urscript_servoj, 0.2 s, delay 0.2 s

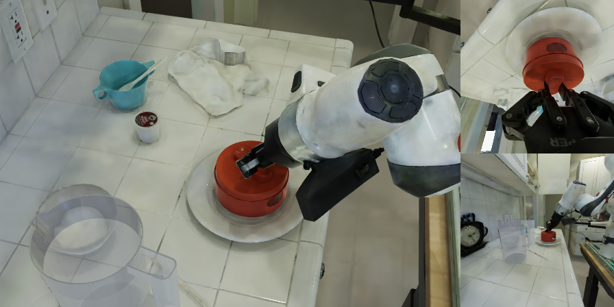R joints -45 -28 53 -165 -31 172 77, 450 3 97, 46 -36 -81, 62 79 0, 26. Camera 370 564 732, 14 -66 -74, -98 -20 0
servoj([-0.7800, -0.4903, 0.9227, -2.8731, -0.5349, 2.9999, 1.3504])
rq_move(180)

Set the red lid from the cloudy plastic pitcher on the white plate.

servoj([-0.7747, -0.4981, 0.9201, -2.8750, -0.5342, 2.9990, 1.3507])
rq_move(254)
